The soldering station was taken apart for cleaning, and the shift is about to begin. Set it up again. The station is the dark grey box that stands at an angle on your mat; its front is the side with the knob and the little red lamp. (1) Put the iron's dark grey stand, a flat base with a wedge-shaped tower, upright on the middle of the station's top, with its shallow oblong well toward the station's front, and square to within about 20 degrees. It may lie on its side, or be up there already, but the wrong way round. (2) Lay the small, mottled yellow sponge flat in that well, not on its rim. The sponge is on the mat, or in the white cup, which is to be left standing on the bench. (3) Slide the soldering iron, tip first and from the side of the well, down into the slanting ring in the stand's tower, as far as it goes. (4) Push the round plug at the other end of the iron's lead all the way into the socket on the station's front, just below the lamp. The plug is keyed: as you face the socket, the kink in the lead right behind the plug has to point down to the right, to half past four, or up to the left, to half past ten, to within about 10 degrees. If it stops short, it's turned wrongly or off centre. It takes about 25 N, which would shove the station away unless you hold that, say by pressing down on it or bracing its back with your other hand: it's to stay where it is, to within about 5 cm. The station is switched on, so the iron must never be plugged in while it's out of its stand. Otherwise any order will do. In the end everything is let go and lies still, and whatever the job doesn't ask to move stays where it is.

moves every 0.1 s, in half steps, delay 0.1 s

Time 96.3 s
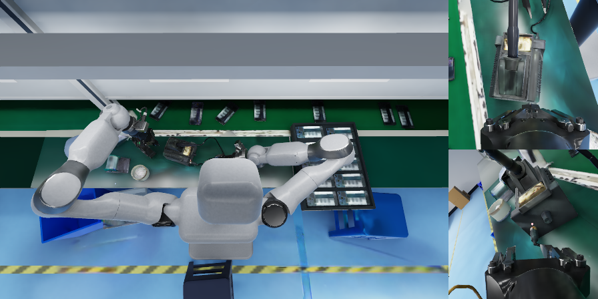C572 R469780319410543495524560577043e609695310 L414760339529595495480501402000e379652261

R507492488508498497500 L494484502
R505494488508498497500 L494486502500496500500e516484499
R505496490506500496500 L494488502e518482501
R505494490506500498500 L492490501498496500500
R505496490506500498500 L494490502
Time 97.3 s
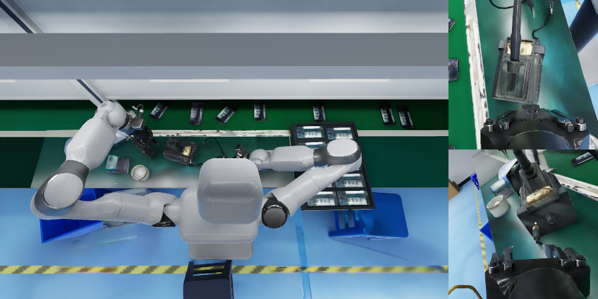C572 R472777317412548502527546585050e613692304 L414755339531595495483500401000e382649260

R505492488508498499500 L496502500
R507494490508498497500
R507496490506500496500
R505498492 Le518486503
R503500492 Le516486503
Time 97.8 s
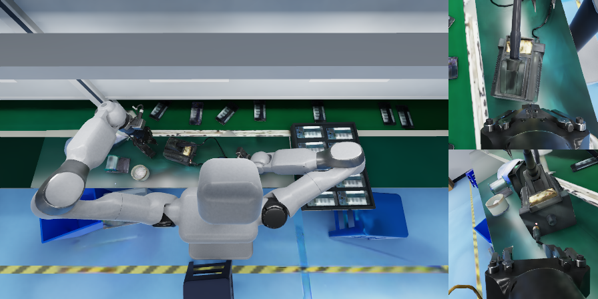C572 R473776315413549505528540588050e615691301 L413755339531595495483500401000e383648260

R500500496
R500500496
hold
hold
hold
hold
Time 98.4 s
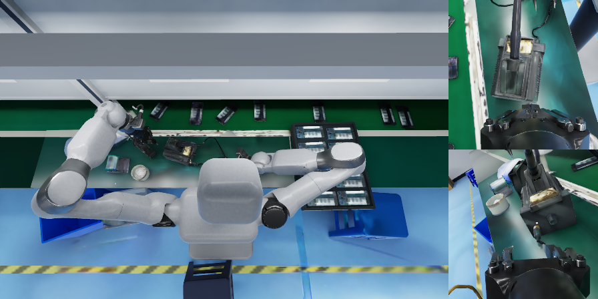C572 R473776315413550505528540588050e615691301 L413756339531595495484500401000e385647260

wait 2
L500500500500500500540
L500500500500500500540
L500500500500500500540
L500500500500500500524
L500500500500500500511
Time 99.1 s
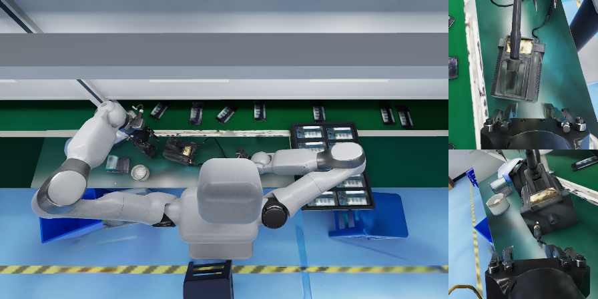C572 R473776315413550505527540588050e615691301 L413755339531595495484500401043e385647260

hold
hold
hold
hold
hold
